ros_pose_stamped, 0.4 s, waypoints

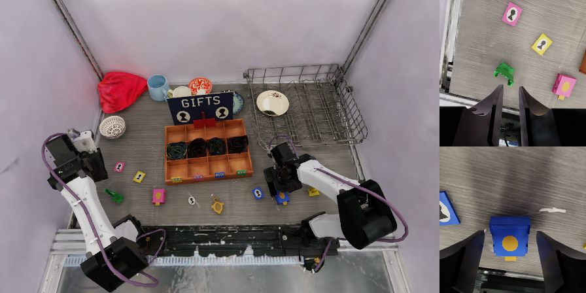R 174 -227 26, 19 5 -98, 26 -97 0, 63. L 184 406 194, 55 15 -82, 27 -96 0, 16. Camera -167 -5 978, 50 1 -87, -1 -100 -2
right_pose: {position: {x: 0.1741, y: -0.2266, z: 0.0265}, orientation: {x: -0.987, y: -0.131, z: -0.096, w: 0.012}}
right_gripper: {position: 0.0635}
left_pose: {position: {x: 0.1839, y: 0.4061, z: 0.1937}, orientation: {x: -0.946, y: -0.130, z: -0.295, w: 0.041}}
left_gripper: {position: 0.0160}

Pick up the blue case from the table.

right_pose: {position: {x: 0.1778, y: -0.2230, z: 0.0236}, orientation: {x: -0.985, y: -0.134, z: -0.104, w: 0.016}}
right_gripper: {position: 0.0628}
left_gripper: {position: 0.0161}
